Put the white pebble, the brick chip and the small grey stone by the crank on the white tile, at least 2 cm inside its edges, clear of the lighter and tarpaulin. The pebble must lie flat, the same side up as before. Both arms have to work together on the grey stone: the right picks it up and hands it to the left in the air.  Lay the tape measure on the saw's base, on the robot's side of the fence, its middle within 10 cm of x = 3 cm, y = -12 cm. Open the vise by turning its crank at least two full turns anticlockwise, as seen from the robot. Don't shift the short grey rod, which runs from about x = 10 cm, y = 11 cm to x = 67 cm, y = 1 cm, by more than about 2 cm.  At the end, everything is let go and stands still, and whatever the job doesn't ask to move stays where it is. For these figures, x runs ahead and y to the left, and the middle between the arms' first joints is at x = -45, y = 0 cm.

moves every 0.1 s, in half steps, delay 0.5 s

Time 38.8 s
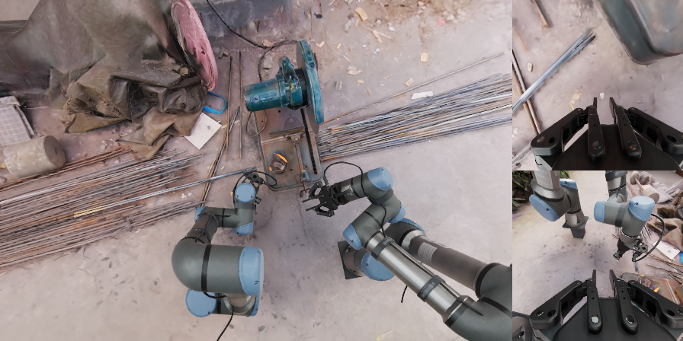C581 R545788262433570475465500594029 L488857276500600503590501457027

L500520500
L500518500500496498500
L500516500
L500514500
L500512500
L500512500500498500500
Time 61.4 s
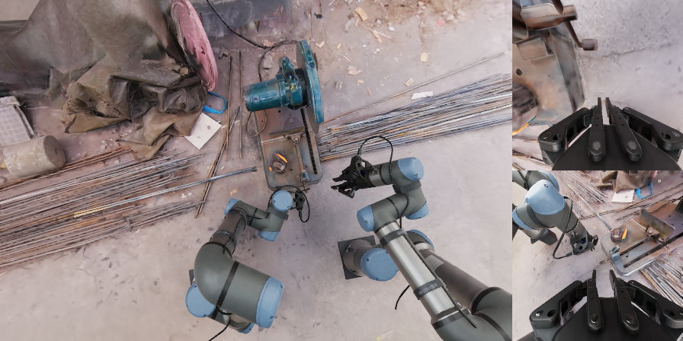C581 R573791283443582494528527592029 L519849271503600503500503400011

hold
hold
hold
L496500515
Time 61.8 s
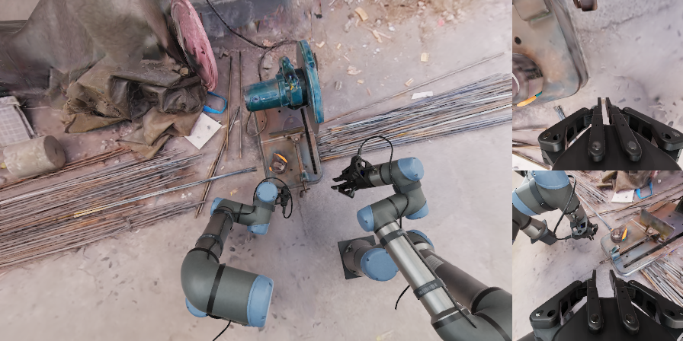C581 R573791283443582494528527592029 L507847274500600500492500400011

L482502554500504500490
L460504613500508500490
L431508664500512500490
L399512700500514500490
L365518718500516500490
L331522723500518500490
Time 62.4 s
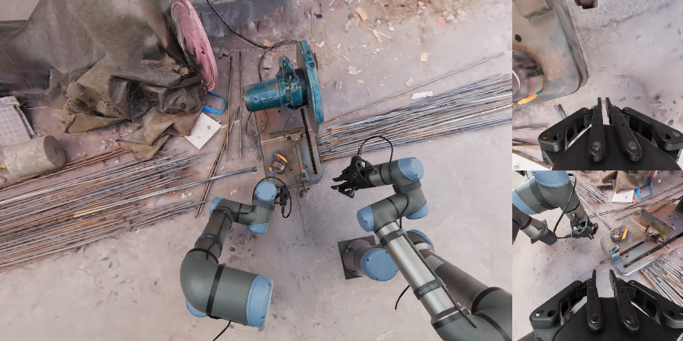C581 R573791283443582494528527592029 L506847277500600500491500400011

L305526710500518500490
L291530686500518500490
L291532653500518500490
L310530619500516500490
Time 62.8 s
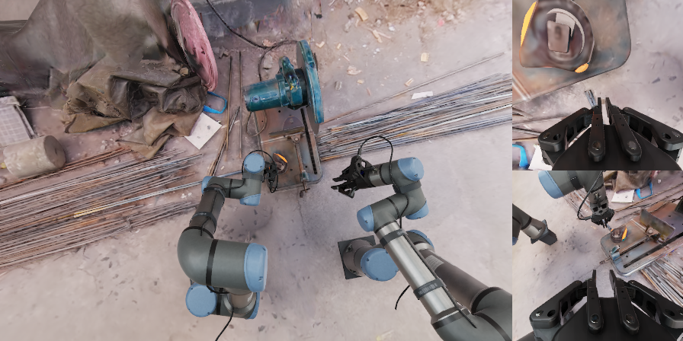C581 R573791283443582494528527592029 L490848311500600500483500402011

L346526581500512500490
L400518547
L456510519
L490504505
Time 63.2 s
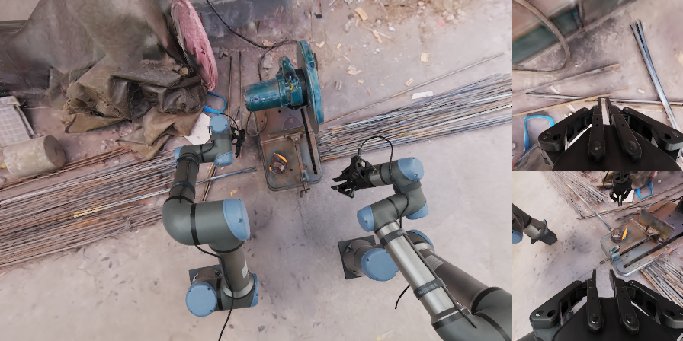C581 R574791283443582494528527592029 L453853346500600500471500404011

hold
hold
hold
hold
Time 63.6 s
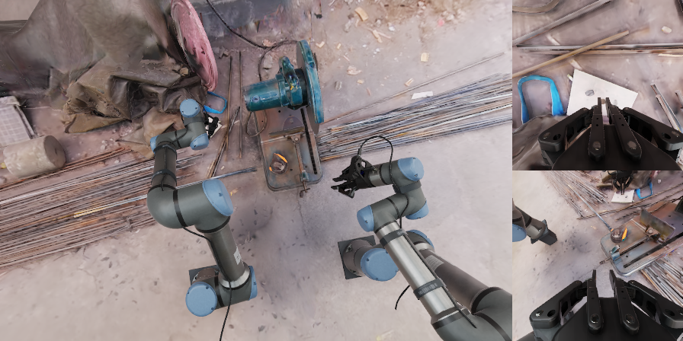C581 R574791283443582494528527592029 L432856357500600500466500406011

hold
L500512500
L500524500
L500526500
L500520500
L500516500
L500510500
hold
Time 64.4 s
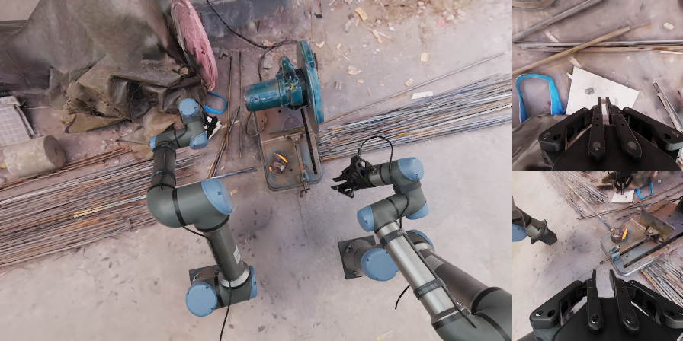C581 R574791283443582494528527592029 L432858357500600500466500406011

L500498500500500500514
L500498500500500500510
L500498500500500500510
hold
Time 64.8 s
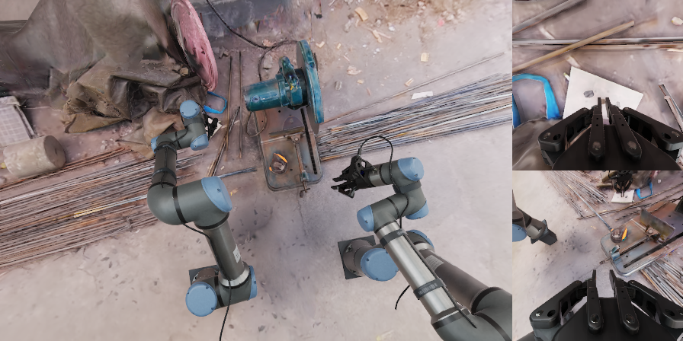C581 R574791283443582494528527592029 L432862357500600500466500406011

L500486500
L500474500
L500466500
L500466500
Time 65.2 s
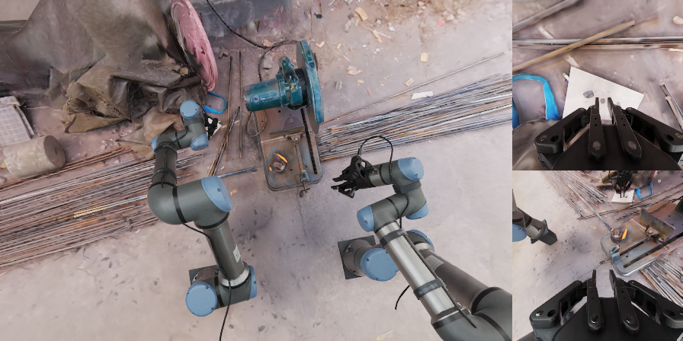C581 R574791283443582494528527592029 L432862357500600500466500406021

L500466502
L500468502
L500466502
L500466500
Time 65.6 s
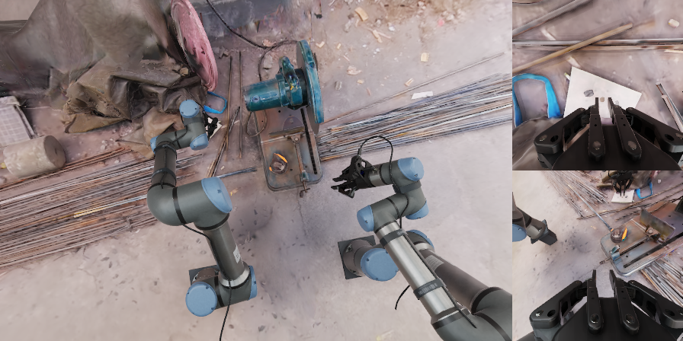C581 R574791283443582494528527592029 L432858357500600500466500406020

L500464500
L500466500
L500464502
L500466502
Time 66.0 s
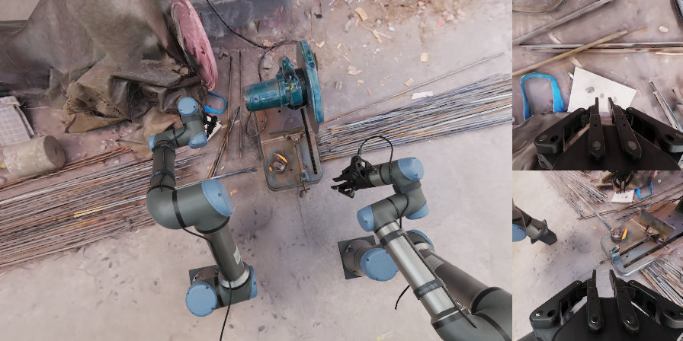C581 R574791283443582494528527592029 L432853357500600500466500406020

L500478502
L500490500
hold
hold
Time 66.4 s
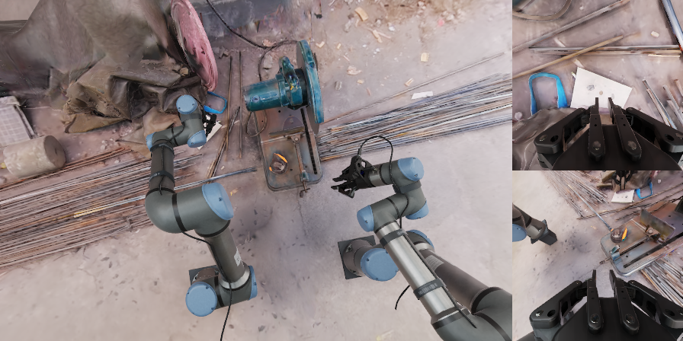C581 R574791283443582494528527592029 L432847357500600500466500406020

hold
hold
R500502500
R498510496498500496500
